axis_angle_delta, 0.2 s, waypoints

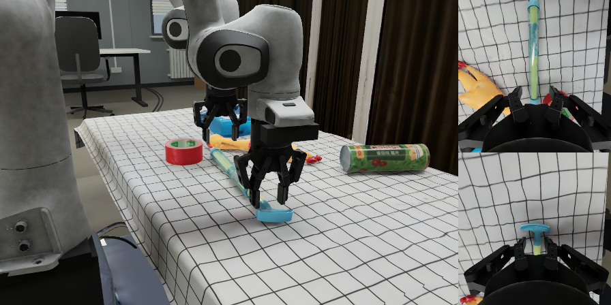R 377 -330 43, 0 0 -100, -99 15 0, 44. L 409 -60 88, 0 0 -100, -99 16 0, 62. Camera 25 -843 337, 44 84 -32, 89 -46 1

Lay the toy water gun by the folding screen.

right position: -0.1 0.0 -0.1; rotation: -0.03 0.24 0.97 0.8; gripper: 5.2
left position: 0.1 0.0 -0.1; rotation: 0.54 -0.55 0.64 0.1
